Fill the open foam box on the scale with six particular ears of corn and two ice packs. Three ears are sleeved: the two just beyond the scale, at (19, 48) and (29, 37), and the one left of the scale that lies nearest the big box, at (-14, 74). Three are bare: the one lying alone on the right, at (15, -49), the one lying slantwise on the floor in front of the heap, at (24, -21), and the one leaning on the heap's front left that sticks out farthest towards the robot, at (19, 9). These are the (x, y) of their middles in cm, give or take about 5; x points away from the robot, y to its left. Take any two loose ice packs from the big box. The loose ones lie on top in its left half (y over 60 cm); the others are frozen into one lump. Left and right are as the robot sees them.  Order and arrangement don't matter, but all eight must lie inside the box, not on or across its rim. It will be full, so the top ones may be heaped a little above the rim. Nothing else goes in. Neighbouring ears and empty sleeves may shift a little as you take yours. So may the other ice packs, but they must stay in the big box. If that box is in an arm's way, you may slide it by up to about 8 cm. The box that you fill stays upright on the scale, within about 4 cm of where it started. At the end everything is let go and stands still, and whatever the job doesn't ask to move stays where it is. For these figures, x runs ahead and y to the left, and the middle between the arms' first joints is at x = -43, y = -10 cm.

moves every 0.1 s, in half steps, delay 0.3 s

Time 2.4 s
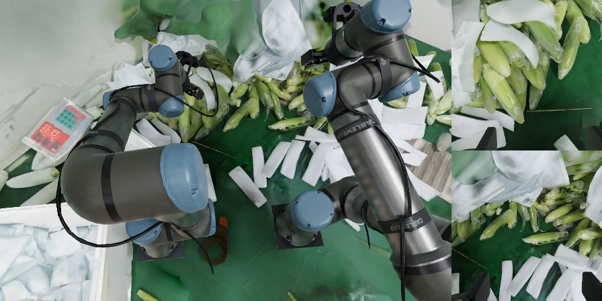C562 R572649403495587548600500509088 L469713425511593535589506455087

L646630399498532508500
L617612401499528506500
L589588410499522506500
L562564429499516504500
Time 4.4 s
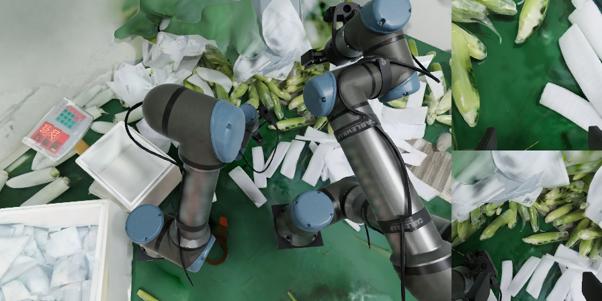C562 R572649403495587548600500509088 L534763414519593531554517417087

L637588605516534502500
L627592588514532501500
L611588568512530501500
L593576551510524500500
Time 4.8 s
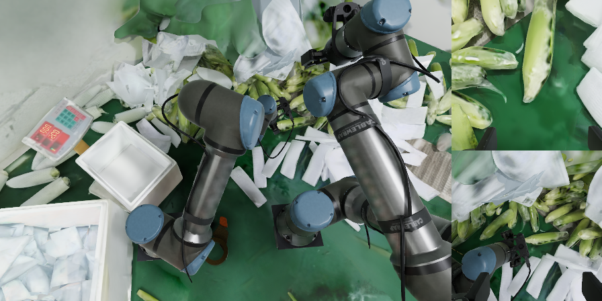C562 R572649403495587548600500509088 L555774435524591535537524410087

L570560533508518502500
L545540517506512501500
L521520507502506500500
L506508501
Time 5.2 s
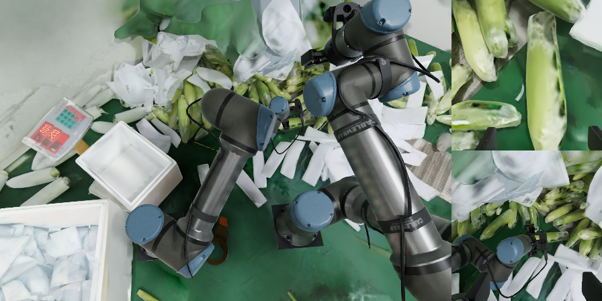C562 R572649403495587548600500509088 L578791449531588537519532407087

hold
hold
hold
hold
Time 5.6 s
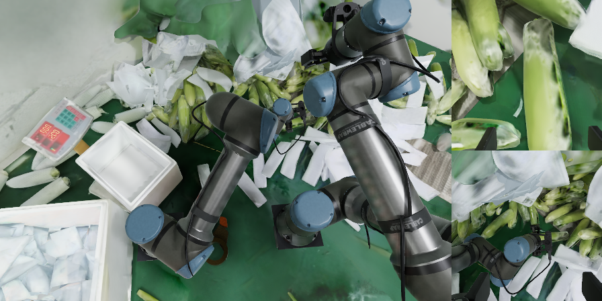C562 R572649403495587548600500509088 L582794451532587537515534407087

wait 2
L500512498501496504494
L500524498501492506494
L503532497500490508494
L503528497499492506500
L506528499499494506500
L505530505
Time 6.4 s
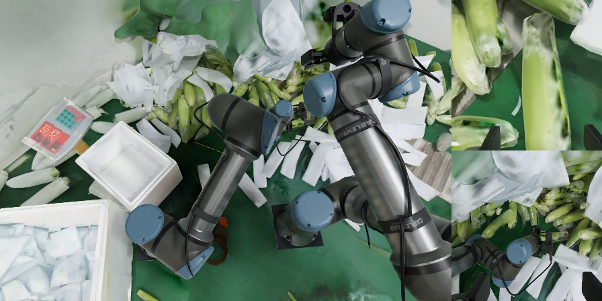C562 R572649403495587548600500509088 L582797451529588538517534408081

L508532508
L506532508500498502500
L506530508
L506528508
